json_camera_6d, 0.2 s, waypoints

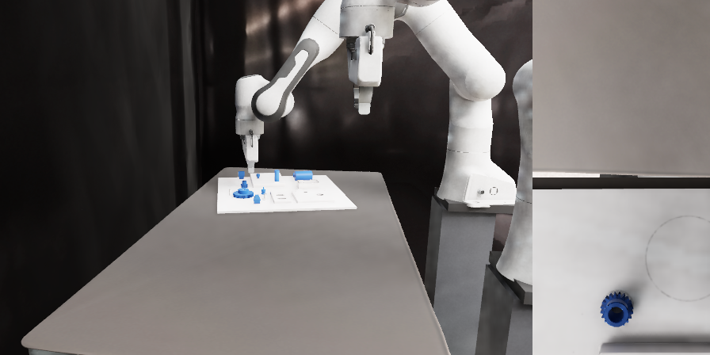R -50 -31 1421, 1 97 23, -10 -23 97, 31. L 166 -127 773, -1 97 25, 12 -25 96, 78. Camera 374, 0 -97 -23
{"right": {"position": [-0.050, -0.031, 1.421], "rotation": [-0.995, 0.032, -0.094, -0.099, -0.230, 0.968], "gripper": 0.031}, "left": {"position": [0.166, -0.127, 0.773], "rotation": [-0.993, -0.035, 0.113, 0.118, -0.249, 0.961], "gripper": 0.078}}

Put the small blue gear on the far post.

{"right": {"position": [-0.062, -0.018, 1.422], "rotation": [-0.995, 0.032, -0.094, -0.099, -0.231, 0.968], "gripper": 0.032}, "left": {"position": [0.166, -0.127, 0.773], "rotation": [-0.993, -0.035, 0.113, 0.118, -0.249, 0.961], "gripper": 0.078}}
